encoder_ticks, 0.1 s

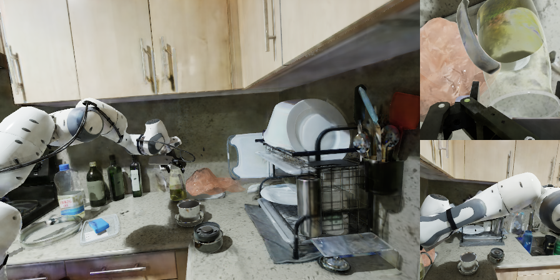R joints 32 44 -8 -75 9 148 -5, 779 371 161, 45 20 -87, -42 91 0, 87. Camera 80 -650 467, 69 72 -11, 71 -70 -7
2412,2549,1951,1190,2150,3731,1991,87

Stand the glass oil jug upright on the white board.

2418,2481,1949,1128,2147,3724,1990,88
